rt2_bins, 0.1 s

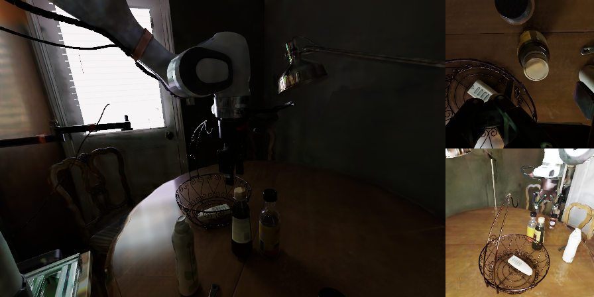R 504 -31 251, 0 1 -100, -86 -51 -1, 69. Camera 233 -406 466, 51 82 -27, 84 -54 -5

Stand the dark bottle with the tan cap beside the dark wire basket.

0 128 128 128 128 128 128 60
